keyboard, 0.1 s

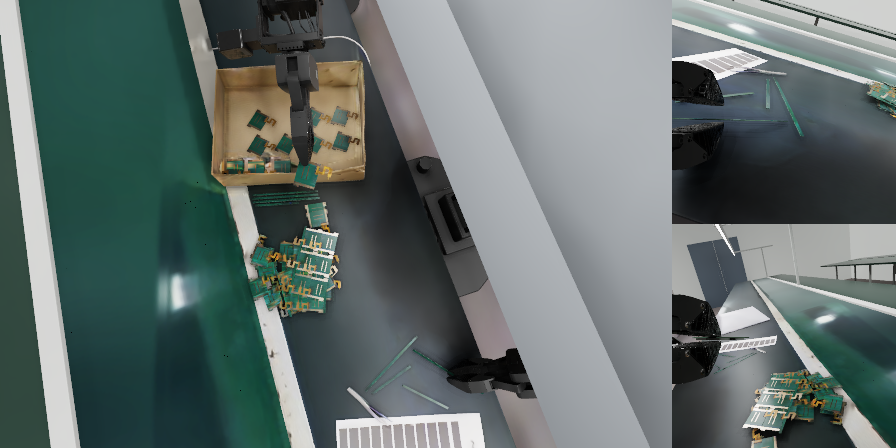R -54 523 222, 6 39 -92, 12 91 40, 3. L 254 740 -188, -84 51 -19, 39 81 43, 16. Camera 766, 0 98 20, 100 0 0

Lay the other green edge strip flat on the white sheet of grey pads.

R> x3 L> d2 r15 w3 z18
